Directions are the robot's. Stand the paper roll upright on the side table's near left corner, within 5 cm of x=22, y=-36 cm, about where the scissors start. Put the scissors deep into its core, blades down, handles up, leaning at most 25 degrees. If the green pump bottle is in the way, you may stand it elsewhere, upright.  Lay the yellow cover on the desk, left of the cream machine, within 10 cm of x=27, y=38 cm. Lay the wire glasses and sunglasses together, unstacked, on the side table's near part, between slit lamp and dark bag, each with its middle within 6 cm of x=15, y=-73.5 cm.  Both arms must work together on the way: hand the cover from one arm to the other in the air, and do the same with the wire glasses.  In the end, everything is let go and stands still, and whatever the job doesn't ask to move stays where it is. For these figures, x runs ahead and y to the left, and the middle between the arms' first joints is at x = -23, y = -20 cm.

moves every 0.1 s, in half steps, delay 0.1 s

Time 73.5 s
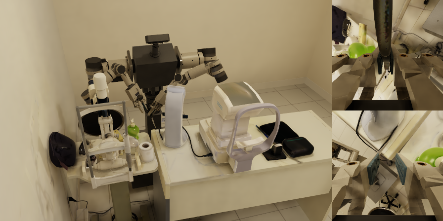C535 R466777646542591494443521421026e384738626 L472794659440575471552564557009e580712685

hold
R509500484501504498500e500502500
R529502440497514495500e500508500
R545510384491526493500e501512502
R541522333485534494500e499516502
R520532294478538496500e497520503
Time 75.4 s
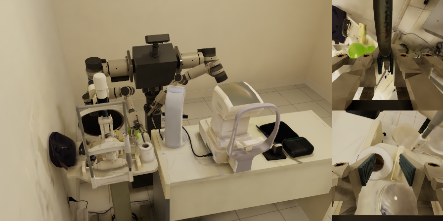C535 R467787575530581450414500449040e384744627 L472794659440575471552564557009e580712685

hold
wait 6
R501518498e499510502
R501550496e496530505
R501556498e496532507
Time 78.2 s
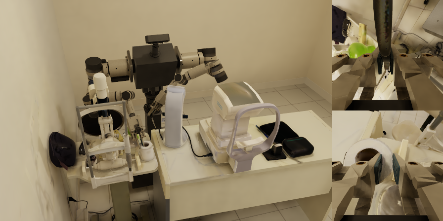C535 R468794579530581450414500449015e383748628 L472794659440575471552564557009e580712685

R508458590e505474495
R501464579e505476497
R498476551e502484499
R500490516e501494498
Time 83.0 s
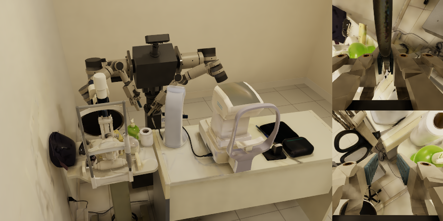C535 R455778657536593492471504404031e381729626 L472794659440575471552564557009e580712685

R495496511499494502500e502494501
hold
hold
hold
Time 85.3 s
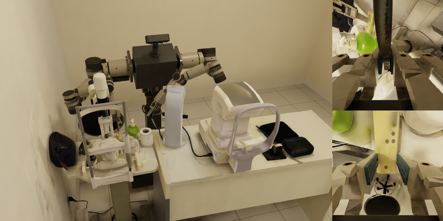C535 R418809630504600492413500451031e352743630 L471789648444571457536568564009e578713684

L491446437493462519492e482508499
L491438437494462523492e484510500
L491436443492464527492e484510498
L493438450492468527492e485508500
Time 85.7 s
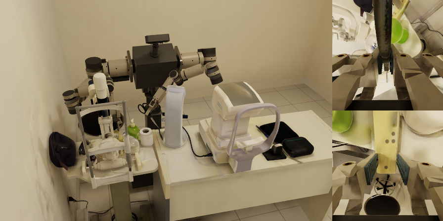C535 R418809630504600492413500451031e352743630 L470775634448558437504575566009e574715684

L497446460495474524492e488506499
L498456470497482520492e492506500
L498474485497490512492e494504500
L499492496e496502501
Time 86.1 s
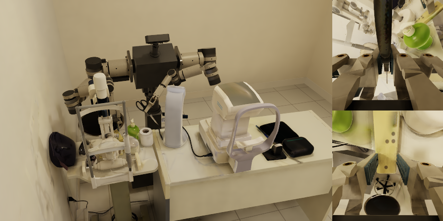C535 R418809630504600492413500451031e352743630 L469766628451548428483576562009e572716684

hold
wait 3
L499498498501498502492e498502499
L494494492505490512492e492512498
L487492486508482523492e487526496
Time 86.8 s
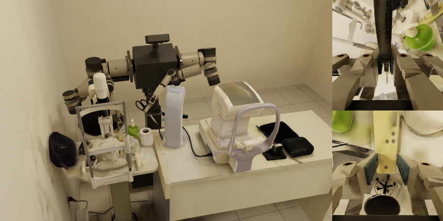C535 R418809630504600492413500451031e352743630 L469765626452547426477574563009e571718684

L483490481511478534492e482536497
L482488474515472542492e480542497
L485488471518468547492e473548499
L489488472517466550492e473552501
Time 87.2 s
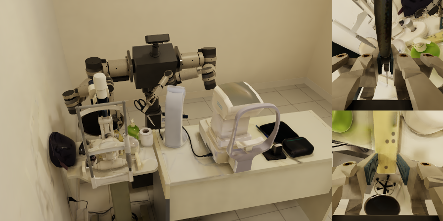C535 R418809630504600492413500451031e352743630 L465762621454541421443555561009e566727683

L495492474517466550492e472550505
L497496474519468549492e473548507
L502500478517470544492e473544507
L505502483514474539492e477536508
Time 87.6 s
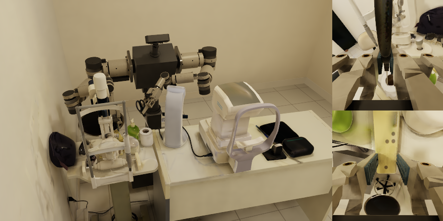C535 R418809630504600492413500451031e352743630 L465761614462535414413517546009e560737684

L504502487510480530492e483526508
L502502492506488516492e488514505
L501502498503496505492e496506501
hold
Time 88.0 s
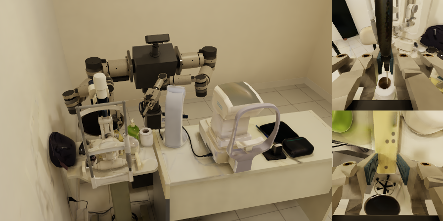C535 R418809630504600492413500451031e352743630 L466761613465535413408505539009e558741685

hold
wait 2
L500532494e499518502
L499606489502500499492e499554510
L497664497505502495492e495580517
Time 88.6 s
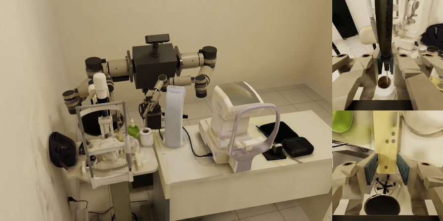C535 R418809630504600492413500451031e352743630 L465776612464536414409506540009e558746686

L496638507505504495492e495566517
L498560508e497526510
L499514502
L501528504e497510503
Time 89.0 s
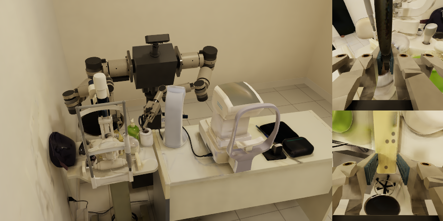C535 R418809630504600492413500451031e352743630 L465787612464537415409507541009e558753688

L502510501
L503522503
L502506501
L503518503
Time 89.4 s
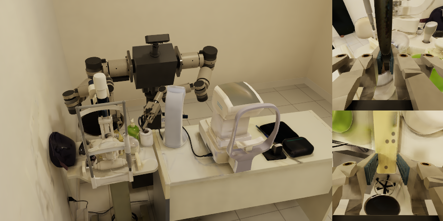C535 R418809630504600492413500451031e352743630 L465788612464537415409507541009e558754688

L502506501
L500506500
L499504502
L501504502
L502504501
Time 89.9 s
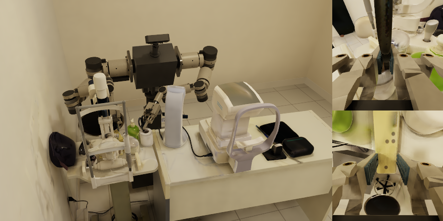C535 R418809630504600492413500451031e352743630 L465788612464537415409507541009e558755688

L500504500
L500504500
L502504501
L501504502
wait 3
R500500500500500500533 L500504500501500498540
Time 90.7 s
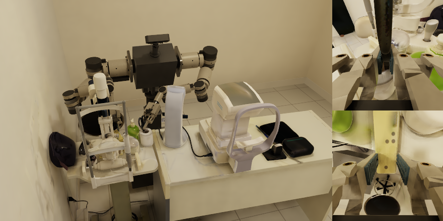C535 R418809630504600492413500451031e352743630 L465788612464537415409507541009e558755688

R500500500500500500533 L500504500501500498540
R500500500500500500522 L500500500500500500540
R500500500500500500505 L500500500500500500529
L500500500500500500515
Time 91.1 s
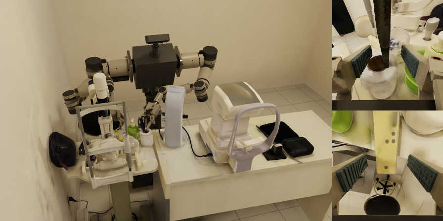C535 R418809630504600492413500451063e352743630 L465789612464538415409507541061e558755688

L500500500500500500507
hold
hold
hold
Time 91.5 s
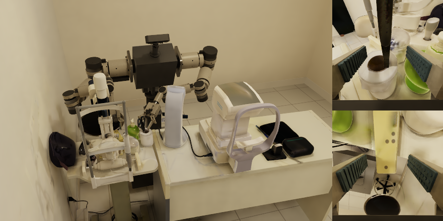C535 R418809630504600492413500451063e352743630 L465789612464538415409507541065e558755688

hold
hold
hold
hold
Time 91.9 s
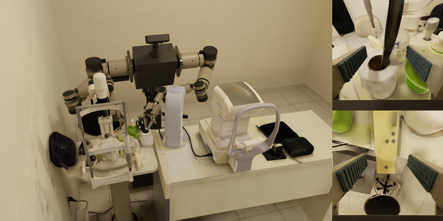C535 R418809630504600492413500451063e352743630 L465789612464538415409507541065e558755688

hold
hold
hold
L502496509e502500501
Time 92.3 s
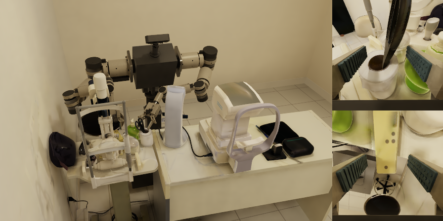C535 R418809630504600492413500451063e352743630 L465789612464538415409507541065e558755688

L509490534e511500497
L521480558e522500494
L527470566e527500493
L527468559e524498494
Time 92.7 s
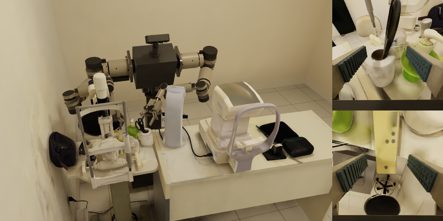C535 R418809630504600492413500451063e352743630 L469785623464538415409507541065e561755687

L520478541e516498496
L508492517e507500498
hold
hold
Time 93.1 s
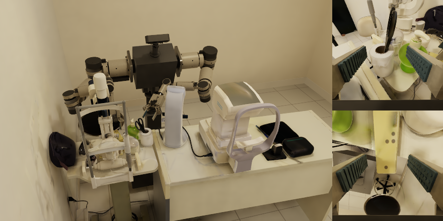C535 R418809630504600492413500451063e352743630 L472782629464538415409507541065e564755687

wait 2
L495506503502504499500e502500501
L484528514508514492500e506502500
L468552533514524487500e510506501
L455566550520536487500e515510500
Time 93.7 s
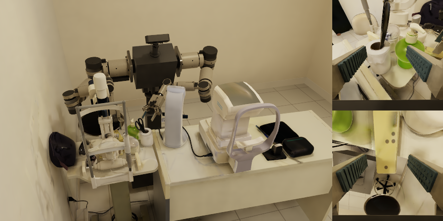C535 R418809630504600492413500451063e352743630 L467788632457545422415509551065e566755687

L446568566522544488500e520510502
L442560581521548491500e518512501
L441544591519552499500e522512502
L446522589517548507500e522512502
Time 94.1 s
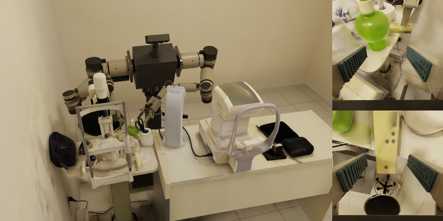C535 R418809630504600492413500451063e352743630 L453801653433559455445501583065e570758687

L452504582514542510500e520512503
L462492570509536513500e516510502
L474486549505526512500e514508502
L487490525504512507500e508504502
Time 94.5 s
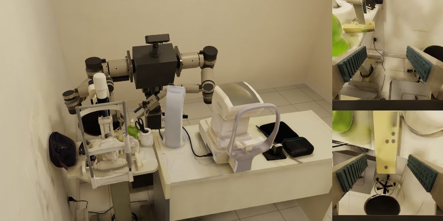C535 R418809630504600492413500451063e352743630 L445800666420555476466492594065e573759687

L495496509e504502501
hold
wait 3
R501516502e502510501
R501546504e498528506
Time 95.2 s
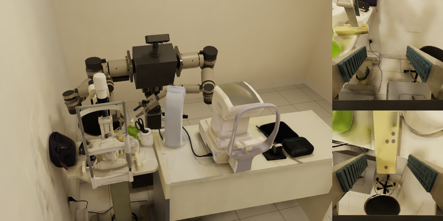C535 R418811630505600492413500450063e352744630 L445800667419554477467491594065e574760688

R498552508e498532508
R498526506e499516504
R499506502
hold
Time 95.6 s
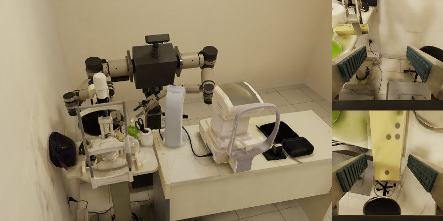C535 R418817631504600492413500451063e352748631 L445800667419554477467491594065e574760688

hold
hold
R500500500500502500460
R500500500500502500460
R500500500500500500460
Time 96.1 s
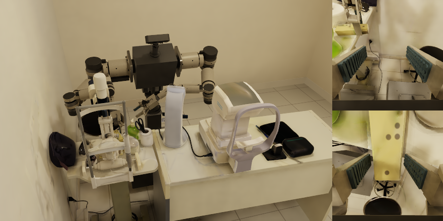C535 R418817631504600492413500451041e352747631 L445800667419554477467491594065e574760688

R500496500500500500460
R499496502500500500460
R502498501500500500460
R500500500
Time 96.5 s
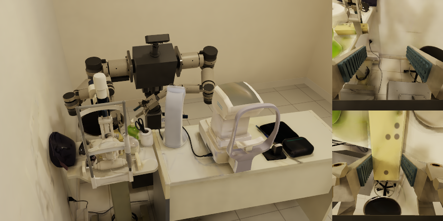C535 R418816632504600492413500451041e352747631 L445800667419554477467491594065e574760688

hold
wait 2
R498490506501492502490e504498499
R492468521502472507490e512496495
R484444535506448510490e521494491
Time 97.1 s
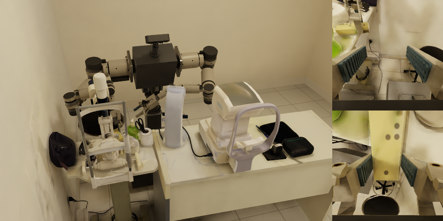C535 R416811635501600495422498437041e354746630 L445800667419554477467491594065e574760688

R473430544507432512490e526492491
R468428541505428512490e530490490
R473442530504436509490e526492491
R481464517502458507490e518496495
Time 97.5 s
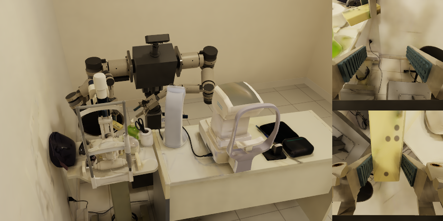C535 R409798643494600497461495408041e358745629 L445800667419554477467491594065e574760688

R494486507501484502490e507498498
hold
hold
hold
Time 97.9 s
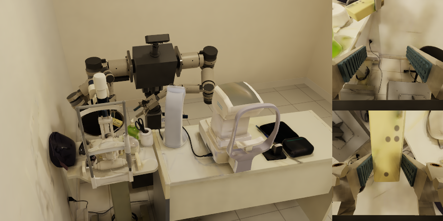C535 R409797643493600498465495406041e362745628 L445800667419554477467491594065e574760688

hold
R507504506502492501490e511502499
R526512524507468506490e541508493
R546522544512444510490e577512493
R556526559514430510490e597518496
R554526565516428509490e599518503
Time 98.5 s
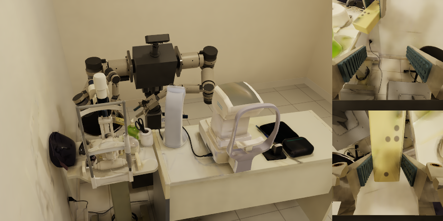C535 R419802653487599503510504401041e375747627 L445800667419554477467491594065e574760688

R546522559514438508490e583516509
R528514539507460504490e558510508
R508504515502486501490e518504503
hold
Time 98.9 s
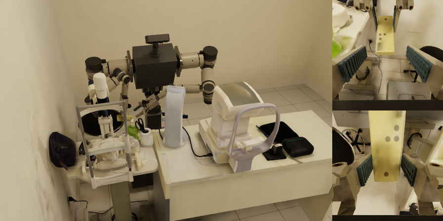C535 R424804660483599504534509406041e386749628 L445800667419554477467491594065e573760688

hold
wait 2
L489508495e489504501
L460526487e460508508
L440538483498500499500e440510512
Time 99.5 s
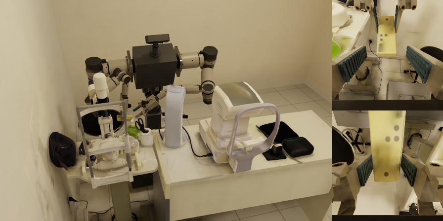C535 R424804660483599504533509406041e387750628 L439803665419554477467491594065e569761689

L454528487e451508511
L482510497e482504505
L496502501
hold
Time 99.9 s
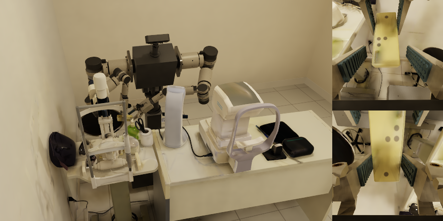C535 R424804660483599504533509406041e387750628 L435806664419554477467491594065e563762690

hold
hold
L500502500498500499460
L500500500498500499460
L500500500500500500460
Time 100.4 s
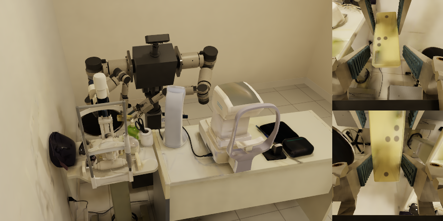C535 R424804660483598504534509406041e387750628 L435806664420554476467492594042e563762690

L500500500500500500460
L500500500500500500460
L500500500500500500460
hold
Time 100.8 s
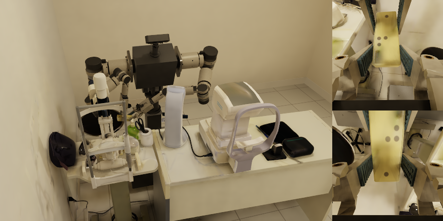C535 R423804660483599504534509406041e387750628 L435806664420554476467492594042e563762690

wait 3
R501500498500500500535
R500500500500500500535
R500500500500500500531
R500500500502500501513
hold
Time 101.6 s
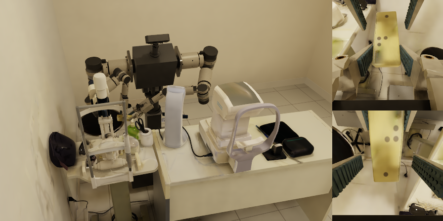C535 R424804660483598504533510406075e387750628 L435806664419554476467492594042e564762690

hold
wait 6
L506500502504500501490e508508502
L521498508513498506490e523524506
L539496517524494509490e544542514
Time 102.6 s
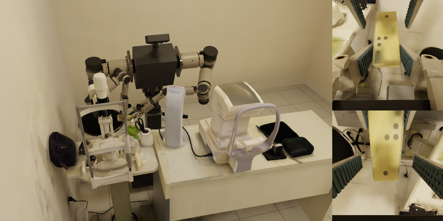C535 R424804660483598504533510406075e387750628 L437806665419554479467487593042e567766691

L558494529532494511490e561560527
L576488540537496517490e577576543
L590482550538498519490e585582561
L604476560538502521490e587584581
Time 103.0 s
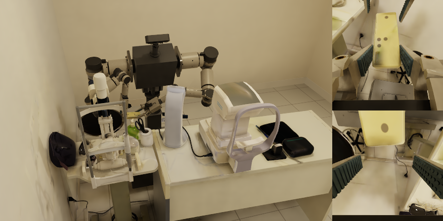C535 R424804660483598504533510406075e387750628 L453803674413549491468459585042e582780701

L617470572533504524490e592582601
L623464580522506525490e590572615
L622464584512508522490e580556622
L619464587507508519490e572540622
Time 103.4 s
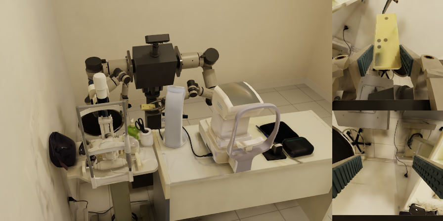C535 R424804660483598504533510406075e387750628 L482794694405532505483440578042e602795726

L601468584500508515490e558524612
L584472578497508512490e550512597
L560480560495506509490e535504574
L534490534e521500545
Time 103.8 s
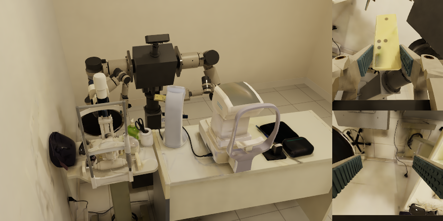C535 R424804660483598504533510406075e387750628 L498789709403524509493441580042e611798743

L511498511e508500515
hold
hold
hold
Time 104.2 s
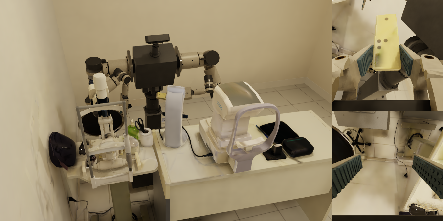C535 R424804660483598504533510406075e387750628 L500789709403525508492441580042e615797747

hold
L513506489499496498490e508496502
L556520457495488488490e530486511
L611536423492474475490e554472521
L664540398491462466490e575456538
L714530390487454459490e584440549
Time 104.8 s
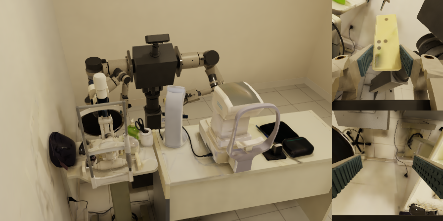C535 R424804660483598504533510406075e387750628 L522795695409540490469448580042e624791752

L753506397484448452490e586428557
L770472418482446451490e578420563
L777440445481444451490e569412571
L756414476480448453490e553414571
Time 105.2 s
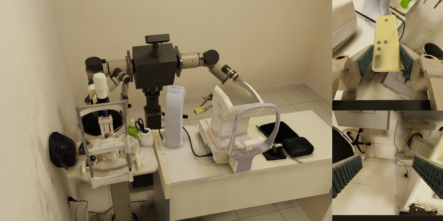C535 R424804660483598504533510406075e387750628 L587788677447566447421483559042e640774767

L724398503481454457490e538422565
L683394520483458464490e525432559
L626414525486470475490e512450545
L574446519492482485490e506470529
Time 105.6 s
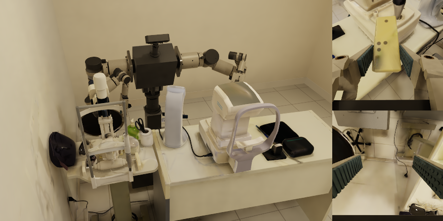C535 R424804660483598504533510406075e387750628 L620769680478568430408508537042e646762777

L525482507497494495490e502490509
L504496501
hold
hold
